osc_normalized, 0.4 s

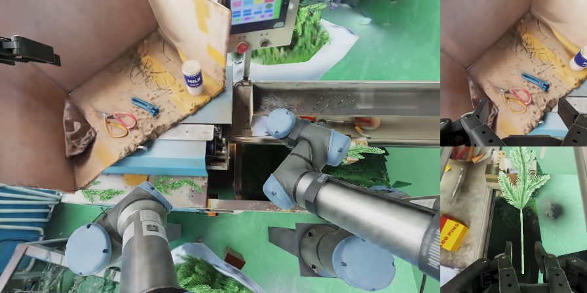R 337 -307 -29, 5 -57 -82, -100 -8 -1, 32. L 373 394 369, 50 5 -86, 3 -100 -4, 88. Camera 83 -2 683, 34 4 -94, 4 -100 -2

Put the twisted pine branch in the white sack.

[0.007, -0.036, -0.047, 0.004, 0.011, -0.014, 0.99, 0.000, 0.000, 0.000, 0.000, 0.000, 0.000, -1.00]
